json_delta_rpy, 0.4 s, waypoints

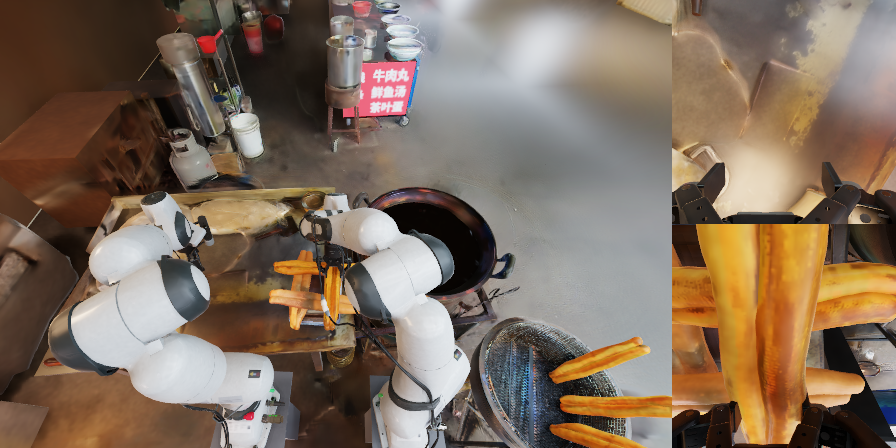R 398 -8 151, -46 1 -89, -1 -100 0, 52. L 407 505 232, -1 0 -100, -85 -53 0, 90. Camera -120 -38 1156, 62 2 -78, 4 -100 0

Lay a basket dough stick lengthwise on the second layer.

{"right": {"position": {"x": 4.1, "y": -1.8, "z": -20.0}, "rotation": {"roll": -0.2, "pitch": -0.6, "yaw": -0.3}}, "left": {"position": {"x": -0.4, "y": 0.1, "z": -0.5}, "rotation": {"roll": 0.3, "pitch": 0.0, "yaw": -0.3}}}
